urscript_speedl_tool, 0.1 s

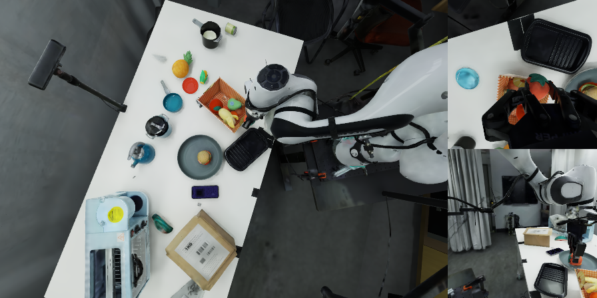R 119 686 202, 1 100 -1, -54 0 -84, 42. Camera 886, 0 99 10, 100 0 0

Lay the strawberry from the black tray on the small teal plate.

speedl(in_tool([-0.042, -0.136, -0.016, 0.00, -0.01, -0.14]), a=5)
rq_move(250)
